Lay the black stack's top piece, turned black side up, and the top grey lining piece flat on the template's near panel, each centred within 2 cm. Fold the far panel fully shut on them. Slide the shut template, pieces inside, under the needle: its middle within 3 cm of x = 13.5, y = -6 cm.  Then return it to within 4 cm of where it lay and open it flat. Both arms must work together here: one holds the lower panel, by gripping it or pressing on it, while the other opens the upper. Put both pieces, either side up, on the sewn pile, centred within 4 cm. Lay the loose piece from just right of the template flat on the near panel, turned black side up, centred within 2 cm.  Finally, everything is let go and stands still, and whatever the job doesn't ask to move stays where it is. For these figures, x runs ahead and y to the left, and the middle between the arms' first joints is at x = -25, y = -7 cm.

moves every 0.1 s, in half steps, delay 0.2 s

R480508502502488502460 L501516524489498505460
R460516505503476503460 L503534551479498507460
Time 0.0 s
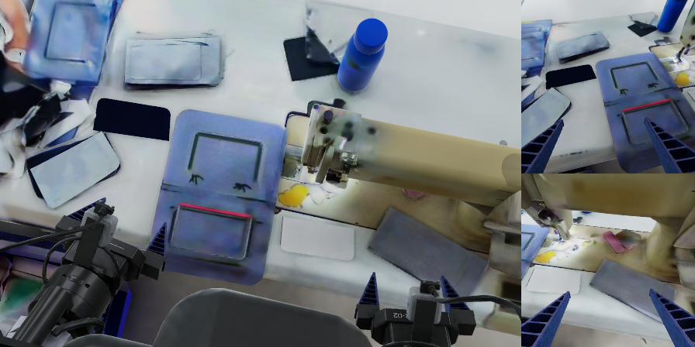C577 R559749264507558581600497493103e548685146 L452749291532556576592501461103e410690180

R462520503502476502460 L507524560483498506460
R460518505504476501460 L506528556481496508462
R456522504503474503460 L505534560479496509475e489558613
R460520503503476503460 L506528556481498506490e475542614
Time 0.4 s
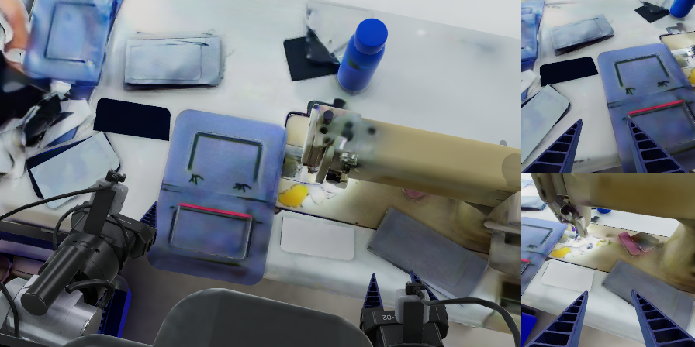C577 R552752265495555583600498508050e557684147 L453756299527568568593500462049e412701192

R460518503502476502474 L505530556479500509500
R456520504503474503491 L507534560477496507500
R460518503503476503500 L505530556481496508500
R460522503502474502500 L506532552481498506500e507508603
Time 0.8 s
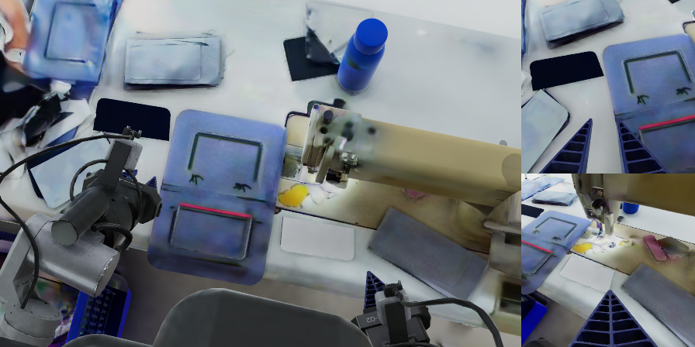C577 R543756266478553582597500526000e570685152 L454763311521580556593500464032e411711215

R452522505505470503500 L506540554477496507500e509500613
R464518502504476501500 L503530549483498508500
R457522501502474502500 L505536532489500505500
R444526505503466503500 L499548523489498505500
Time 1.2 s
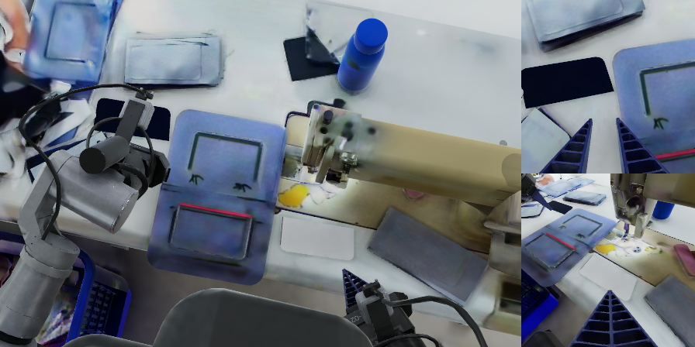C577 R534759267462550578590501544000e582686162 L455771322516589544594500467032e414713235

R442528507505462503500 L503532512492500502500
R442528505507462503500 L505508503
R441530503505462503500
R443530503505464503500 Le487494507
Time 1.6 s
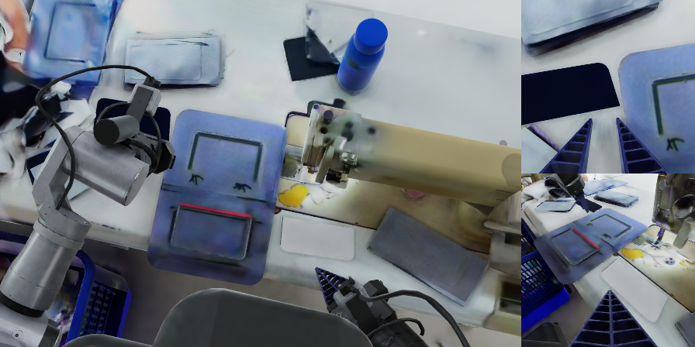C577 R522764268443546568577502564000e593687178 L455777326513591538595500467032e417713243

R468518503502478502500 Le487494507
R474518502502482500500
R467518501502480502500
R468518503502482502500
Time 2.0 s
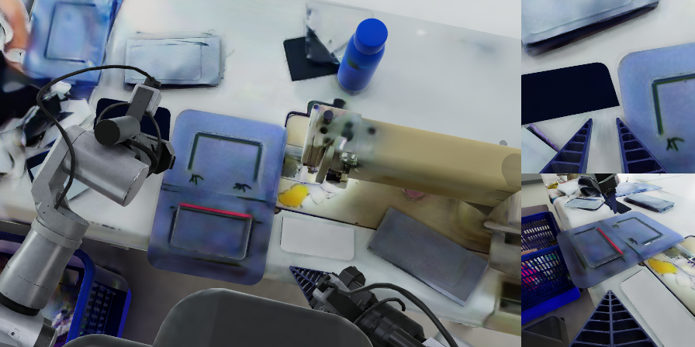C577 R512768269429543555562501579000e598689197 L455777325513591538594500467032e416712244

R480512500502488502500
R488514501502492500500
R492518502
R492516502
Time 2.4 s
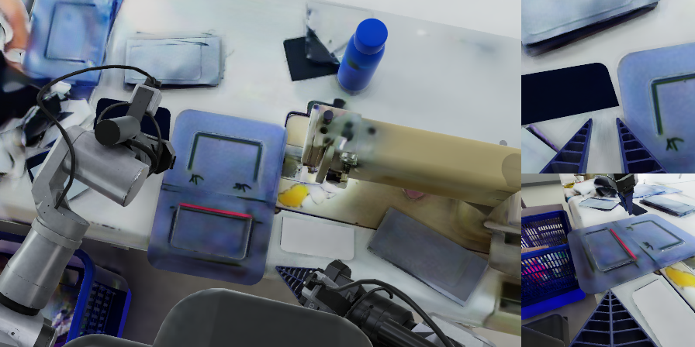C577 R507771269423541548553500585000e597690206 L455777326514591538594500467032e416712244

R494514499
R496512499500498502500
R496510499
R496512501
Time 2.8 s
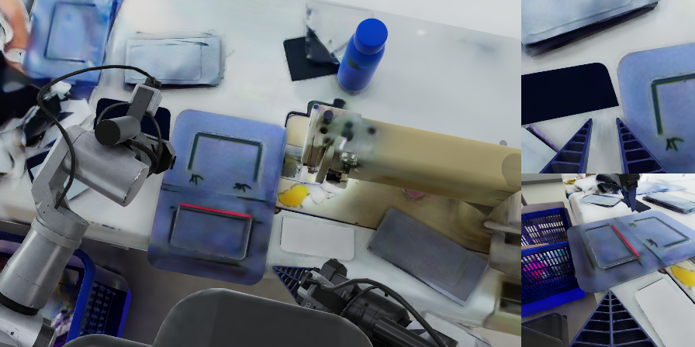C577 R506774269422541547552500586000e595692208 L455777326514591538594500467032e415712244

R494510501
R496506501
Le493496506
Le493496506
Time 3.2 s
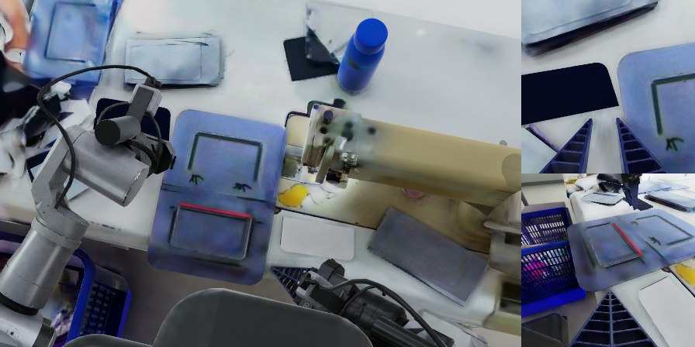C577 R505776269422541547551500586000e594693209 L455777326514591538594500467032e415712244

hold
hold
hold
hold
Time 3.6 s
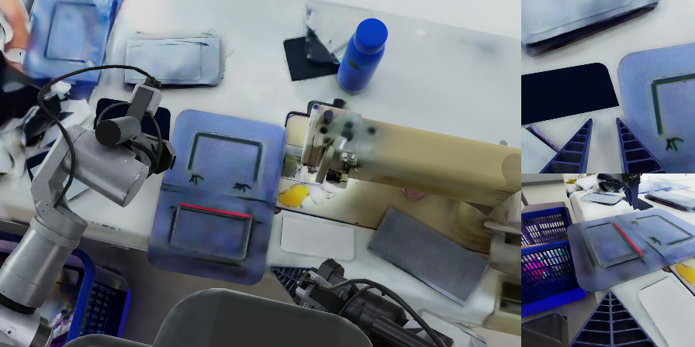C577 R505777269422541547551500586000e594693209 L455777326514591538594500467032e415712245

hold
L500504500
L500506502
L498506500
L500506500
L500508498
L500500500
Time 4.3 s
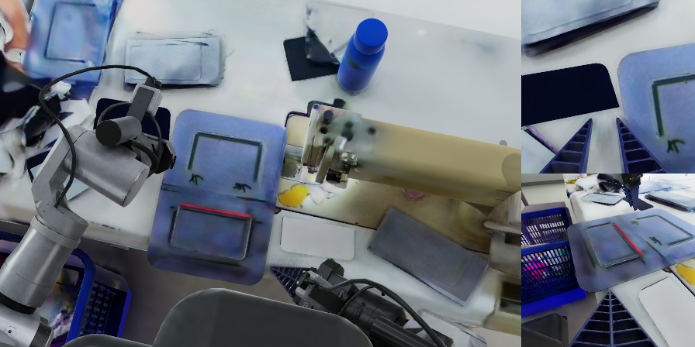C577 R505777269422541547551500586000e594694209 L455778326514591538594500467032e415712245

L500500500
hold
hold
hold
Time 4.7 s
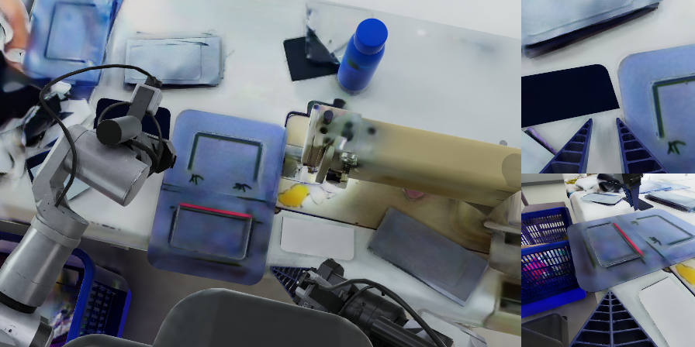C577 R505776269422541547551500586000e594694209 L455778326514591539594500467032e415712245

R500502500
R500506500
R500506500
R500506500
R500506500
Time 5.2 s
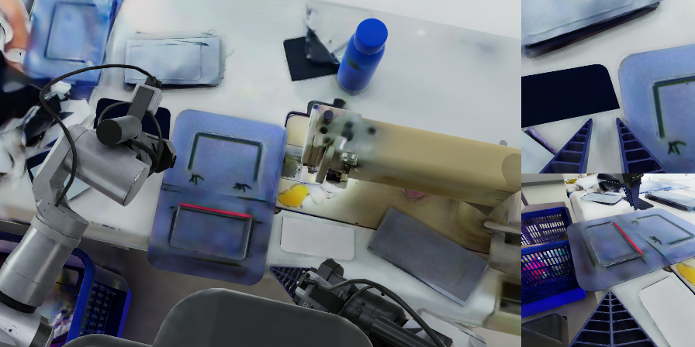C577 R505777269421541547551500586000e594694210 L455778326514591538594500467032e415712245

R500506500
R500506500
R502508500
R500500500
